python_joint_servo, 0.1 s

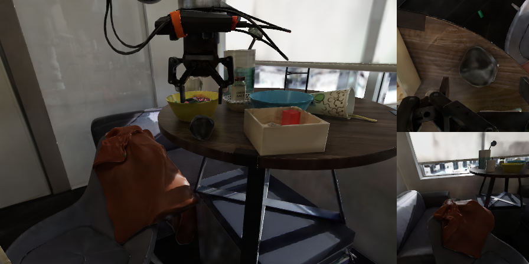R joints -21 3 -14 -107 1 109 -57, 472 -320 87, -2 2 -100, -39 92 2, 86. Camera 67 -609 209, 75 56 -36, 58 -81 -5
arm.servo_j([-0.360, 0.048, -0.244, -1.860, 0.020, 1.896, -0.990])
arm.gripper.move(0.086)

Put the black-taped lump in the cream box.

arm.servo_j([-0.351, 0.018, -0.240, -1.908, 0.001, 1.939, -0.991])
